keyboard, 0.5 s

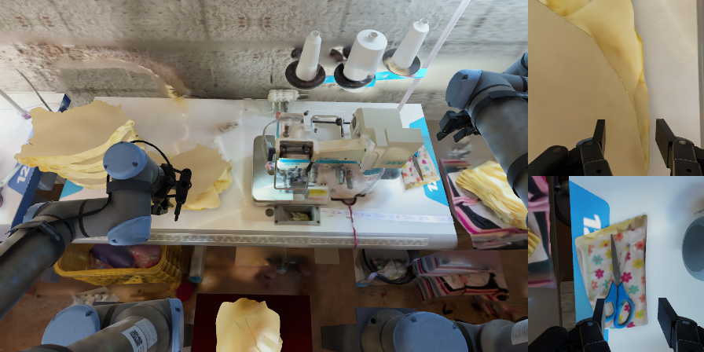R 526 714 491, -16 99 1, -99 -16 -2, 48. L -257 821 351, 3 98 17, -13 17 -98, 46. Camera 866, 1 89 45, 100 -1 0

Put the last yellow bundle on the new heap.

L> f6 s3
